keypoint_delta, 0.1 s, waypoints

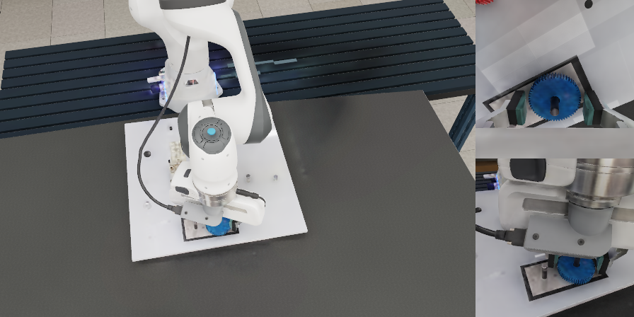R -52 971 564, 0 100 0, 95 0 -31, 57. Camera 985, -1 80 61, 100 1 0

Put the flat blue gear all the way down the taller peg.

R500499500488500503512501495
